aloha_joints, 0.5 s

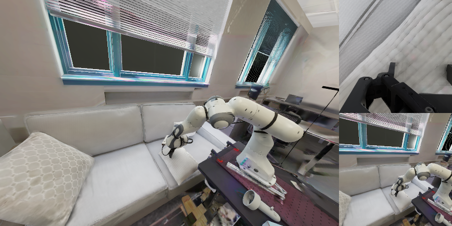R joints 58 73 -21 -98 63 160 132, 472 281 107, 3 1 -100, 61 -79 1, 89. Camera -106 819 946, 73 -53 -44, -53 -84 14
[1.011, 1.277, -0.364, -1.708, 1.106, 2.797, 2.296, 0.86]

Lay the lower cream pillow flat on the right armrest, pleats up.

[1.090, 1.315, -0.450, -1.559, 0.822, 2.585, 2.206, 0.97]
